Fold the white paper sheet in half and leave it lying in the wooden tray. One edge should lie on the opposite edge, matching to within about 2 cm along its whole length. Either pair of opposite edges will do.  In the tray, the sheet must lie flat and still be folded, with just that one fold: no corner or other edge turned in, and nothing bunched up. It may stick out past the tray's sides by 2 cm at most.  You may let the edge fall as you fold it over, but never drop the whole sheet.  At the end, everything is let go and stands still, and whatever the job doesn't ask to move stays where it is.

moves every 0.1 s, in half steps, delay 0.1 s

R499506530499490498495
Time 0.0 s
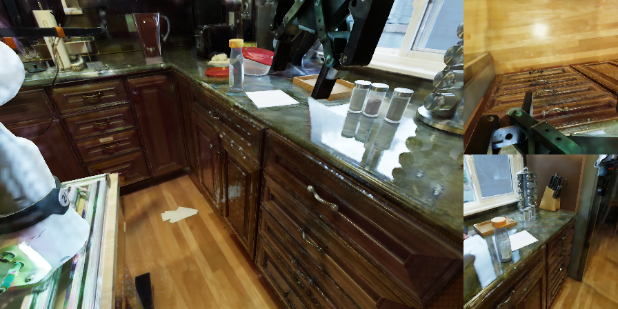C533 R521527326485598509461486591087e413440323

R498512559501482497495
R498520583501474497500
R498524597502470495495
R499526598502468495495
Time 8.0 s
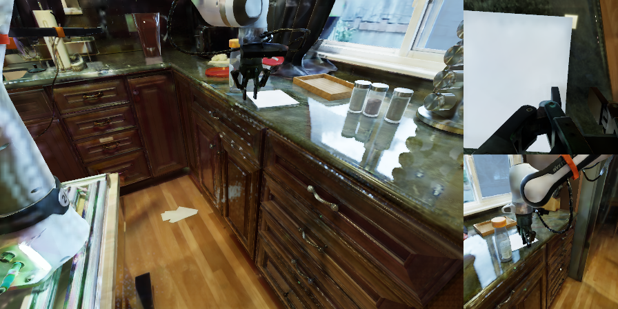C533 R517575449498600498403498476026e447462366

R504514503505500497474
R504514503505500497484
R501512502504500498491
R500512500502500499491
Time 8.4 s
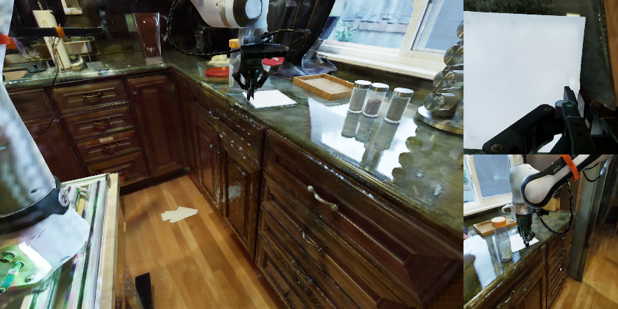C533 R518575450499600500403499476009e447462366

R497510499502500499491
R497510499
R496510497
R496510497
R496510497
R496510497
R496510497
R496510497
R496510497
R496510497
R496510497
R496510497
R496510497
R512476501504500494491
R526442503505498487491
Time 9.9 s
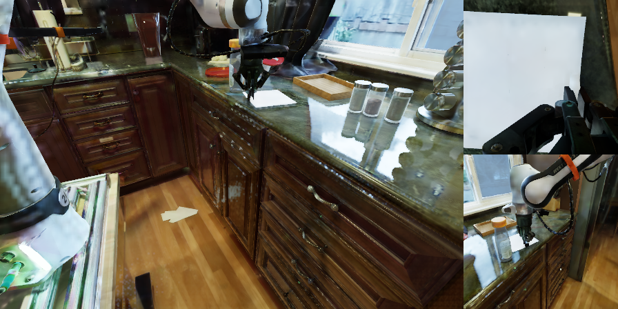C533 R518575450500600500403500476009e447461366

R538410506506498481491
R543386506505498478491
R552370510506500475491
R558366514507500472491
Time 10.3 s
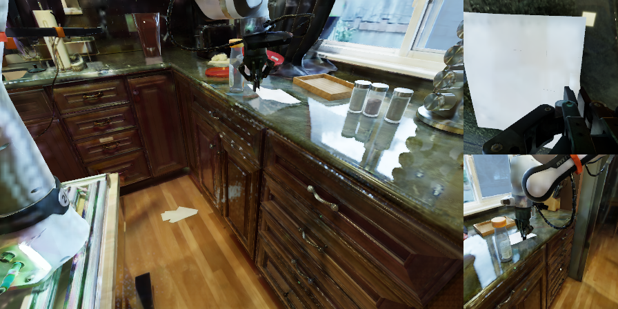C533 R525563451510599504404511474009e444459363

R569368518507502470491
R576370519509502469491
R587378527510504466491
R595386531509504464491
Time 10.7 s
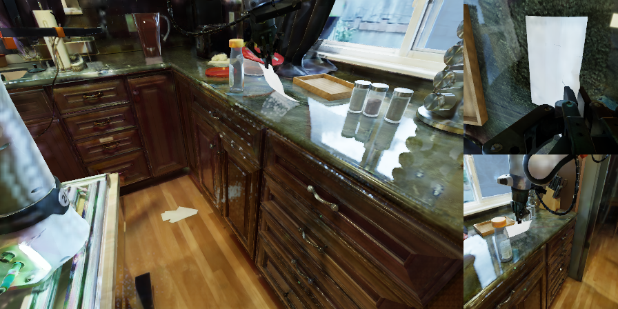C533 R536544453526596509408527473009e442456361

R594412538510504466491
R593436544509504469491
R591458549510504471491
R596478555510504471491
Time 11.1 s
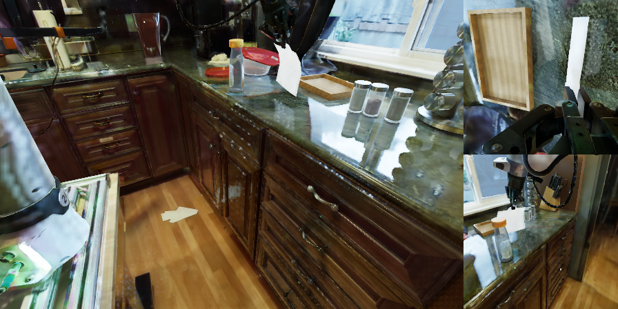C533 R549531457542590513414544473009e443457362

R598490559510504471491
R595496558511506472491
R575498548508506480491
R567496545507506483491
